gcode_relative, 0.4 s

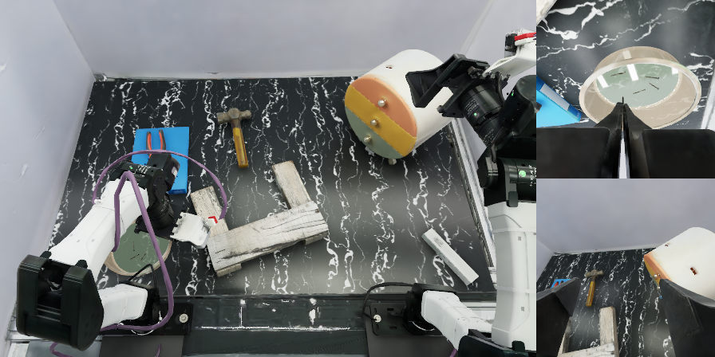R 329 -260 441, 97 25 -5, 21 -92 -34, 91. L 183 290 93, -2 -3 -100, -96 29 1, 0. Camera -172 33 944, 50 0 -86, 1 -100 0

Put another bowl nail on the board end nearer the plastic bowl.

T2 G91 G1 X-1.9 Y-107.8 Z5.0 A0.5 B0.0 C18.0 S0.0
